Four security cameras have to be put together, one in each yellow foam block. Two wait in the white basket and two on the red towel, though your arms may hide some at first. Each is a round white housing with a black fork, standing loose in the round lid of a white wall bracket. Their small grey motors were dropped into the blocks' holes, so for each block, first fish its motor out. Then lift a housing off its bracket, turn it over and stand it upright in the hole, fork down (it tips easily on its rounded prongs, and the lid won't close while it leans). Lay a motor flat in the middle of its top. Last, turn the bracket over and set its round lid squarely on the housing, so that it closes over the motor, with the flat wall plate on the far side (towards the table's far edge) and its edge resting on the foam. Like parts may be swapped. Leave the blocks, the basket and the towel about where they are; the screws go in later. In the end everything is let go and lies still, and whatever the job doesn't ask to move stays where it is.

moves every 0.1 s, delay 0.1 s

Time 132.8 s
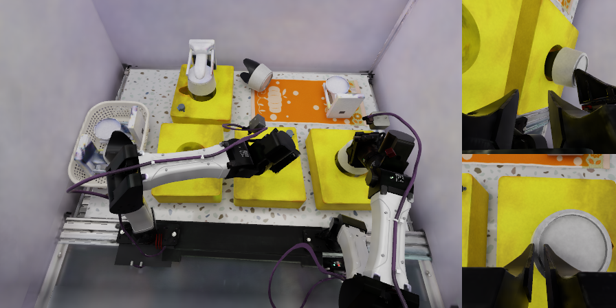C561 R594679354499555584600502500013 L545675346551561561562425523036

R500487499505500499500 L459510509499506511500
R500484498507500499500 L458510510499506511500
R500481497508501498500 L457511508499507512500
R500477495510501498500 L451513510498507513500
R500481497508500498500 L459511507498506511500
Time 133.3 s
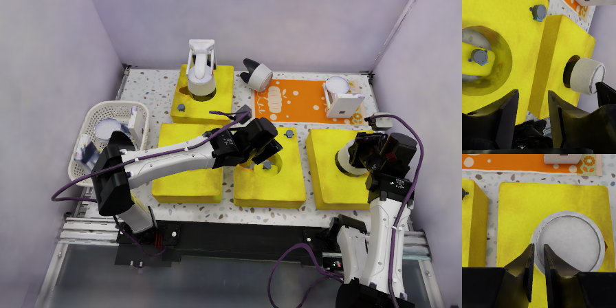C561 R594675353501549587600500499013 L532676353545566560571433520036

R497480499507500498500 L458510507498506511506
R495478501506499498500 L458511505498507511506
R493473503507498498500 L452513507498507512500
R493472503507498499500 L459512505498506510500
R485471511504496500509 L459510505498506510500
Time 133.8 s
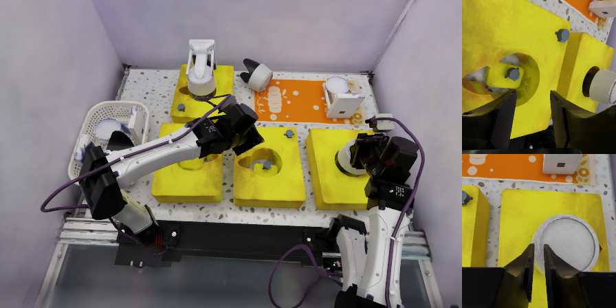C561 R593671352502544590600497499013 L517677360539571559578441519041

R475472519500494501509 L459511504498507511500
R467475526497492502507 L453513506497507512500
R476480522497496502500 L459512504497506510500
R479486521496499501508 L459511503498506510500
R476487521496499501508 L459511501497508510500
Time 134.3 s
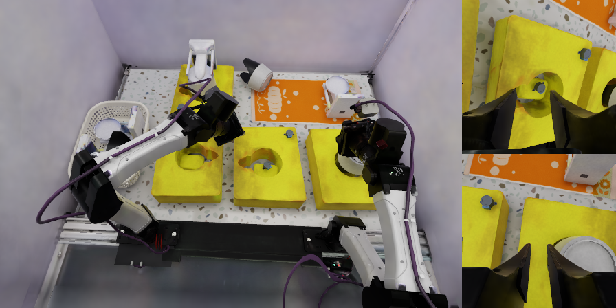C561 R584669360492551586599497511023 L503678367532574559584450518041

R467484524496497501505 L454512503497508511500
R473484520498498502500 L461510502497506509500
R475488520498500502507 L461509501498506510505
R474489521498501502507 L461507499498507510505
R467488526497500502505 L454505502498507510500
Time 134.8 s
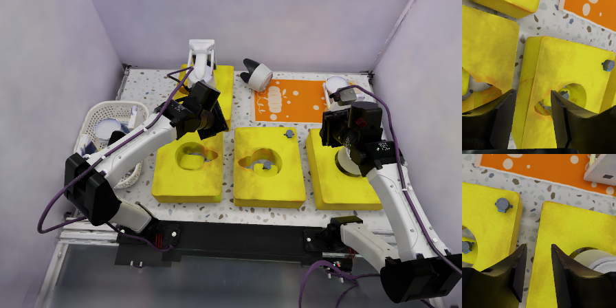C561 R573671367488560579599498517033 L490679372525578557590459516044

R471488522498499502500 L461504501498506508500
R473490522498500502507 L462501501499506508500
R472489522498500502507 L463498500499508508500
R463490526497499502505 L458494503500507509500
R469491521498499502500 L464492503500506506500
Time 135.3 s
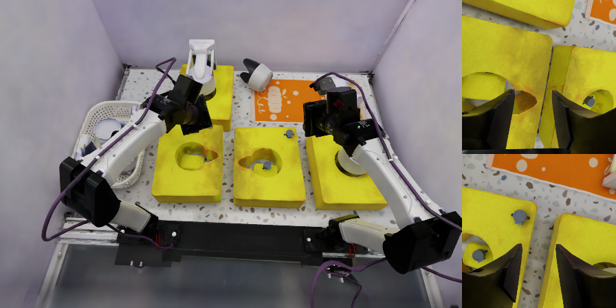C561 R562673375485567573598499521042 L475680376518581556594470514045

R469495517497500502505 L466488503501506506500
R468495515497500501505 L466485504502507506500
R460495518497499501500 L460484506502507507500
R467495515 L467486504502506506500
R469501507496500501500 L467487504502507506500
